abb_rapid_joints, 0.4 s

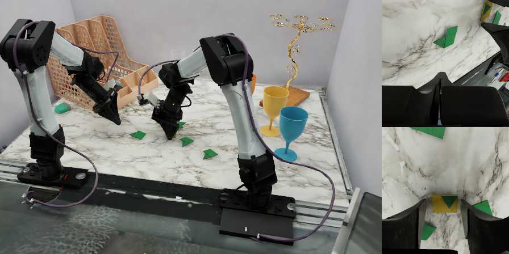R joints 44 120 83 -37 -19 -53, 290 16 17, -6 43 -90, 99 15 0, 52. L joints -2 93 52 -40 39 -10, 248 189 68, 8 -63 -77, 6 -77 64, 0. Camera -641 -243 687, 81 16 -56, 19 -98 0
T_ROB_R: MoveAbsJ [43.9,120.1,83.2,-37.3,-19.3,-52.7], vmax, fine, tool0;
T_ROB_R: g_MoveTo 52.0;
T_ROB_L: MoveAbsJ [-2.1,92.8,51.6,-40.2,39.3,-10.4], vmax, fine, tool0;
T_ROB_L: g_MoveTo 0.0;

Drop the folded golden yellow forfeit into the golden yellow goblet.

T_ROB_R: MoveAbsJ [43.9,120.1,83.5,-38.3,-19.1,-52.8], vmax, fine, tool0;
T_ROB_R: g_MoveTo 34.4;
